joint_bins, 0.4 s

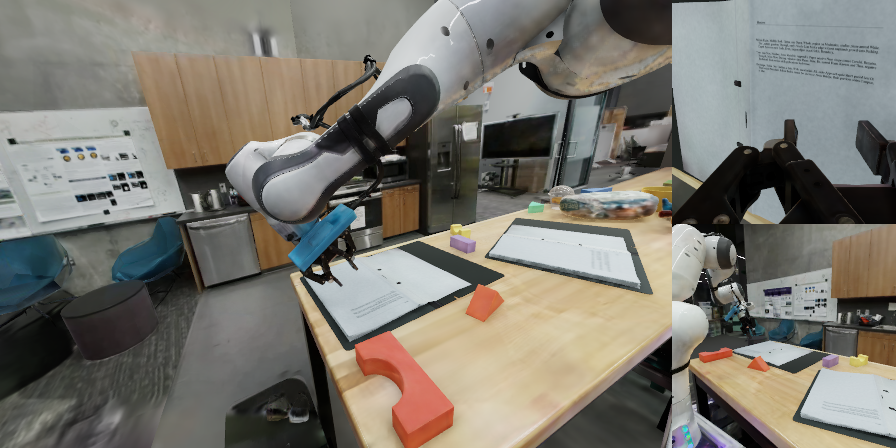R joints 22 30 14 -89 -31 93 51, 554 231 92, -9 -53 -84, 10 84 -53, 45. Camera 152 499 369, 81 -51 -30, -56 -82 -10

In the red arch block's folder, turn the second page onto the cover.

143 157 126 163 124 111 132 136
